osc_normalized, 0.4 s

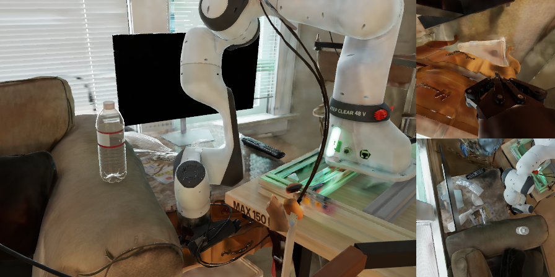R 316 234 106, 28 -27 -92, 19 95 -23, 0. Camera -329 780 781, 68 -63 -36, -68 -73 0

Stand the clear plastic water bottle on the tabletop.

[-0.064, -0.008, 0.593, 0.093, 0.303, -0.047, 1.00]
